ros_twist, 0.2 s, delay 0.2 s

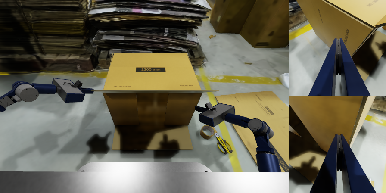R 596 -309 271, 70 40 -60, 49 -87 0, 0. L 650 301 360, 55 -55 -63, -69 -72 2, 0. Base. Camera 117 1 924, 66 0 -75, 0 -100 0

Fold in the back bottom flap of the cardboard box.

right_twist: {linear: {x: 0.003, y: -0.137, z: 0.105}, angular: {x: 0.02, y: 0.17, z: -0.18}}
right_gripper: {position: 0.000}
left_twist: {linear: {x: -0.074, y: -0.016, z: 0.251}, angular: {x: 0.10, y: 0.07, z: 0.01}}
left_gripper: {position: 0.000}
cmd_vel: {linear: {x: 0.000, y: 0.000}, angular: {z: 0.00}}
